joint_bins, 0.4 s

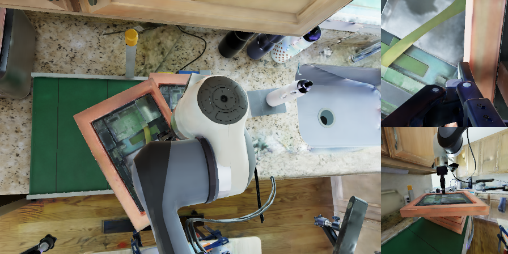R joints -15 -6 22 -116 2 110 -22, 525 67 290, -1 -3 -100, -46 89 -2, 24. Camera 452 199 934, 13 -25 -96, -4 -97 24

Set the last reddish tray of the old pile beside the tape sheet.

121 127 113 126 126 129 68 0
